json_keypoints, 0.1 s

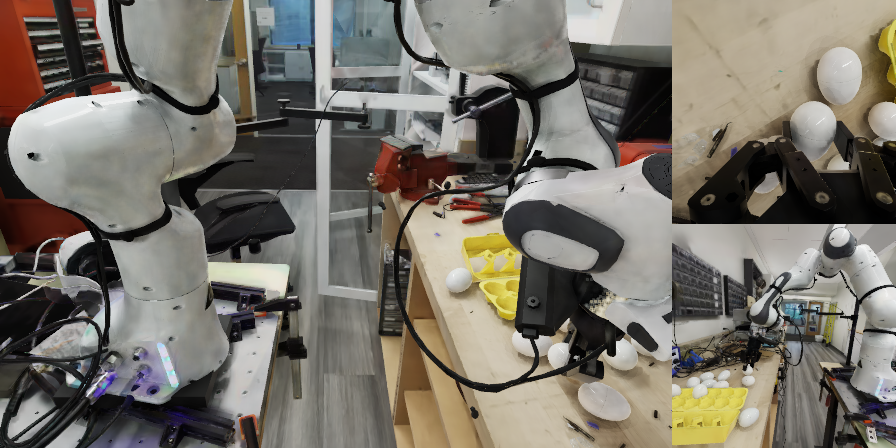R 582 -37 51, 15 32 -94, 39 85 35, 45. Camera 217 -472 489, 3 89 -45, 100 -2 2
{"arm": {"points": [564.1, -75.5, 163.3, 569.3, -64.5, 39.6, 594.3, -9.2, 62.6]}}

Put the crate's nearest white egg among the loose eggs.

{"arm": {"points": [574.4, -69.3, 195.4, 587.2, -38.5, 79.5, 596.1, -17.6, 88.6]}}
